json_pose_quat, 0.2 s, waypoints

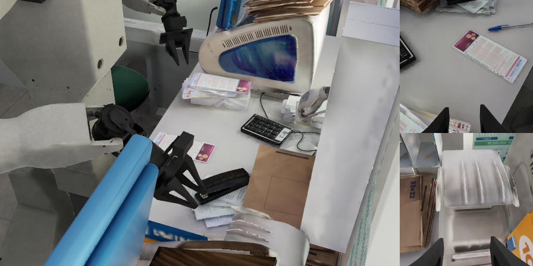R 493 -374 284, 84 -9 -54, -11 -99 0, 41. L 239 247 176, 48 -67 -57, -82 -58 -2, 27. Camera 705 -997 989, -24 73 -64, 95 31 0
{"right": {"position": [0.493, -0.374, 0.284], "rotation": [0.026, 0.875, -0.048, 0.481], "gripper": 0.041}, "left": {"position": [0.239, 0.247, 0.176], "rotation": [0.207, 0.785, -0.412, 0.414], "gripper": 0.027}}

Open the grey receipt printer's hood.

{"done": true}
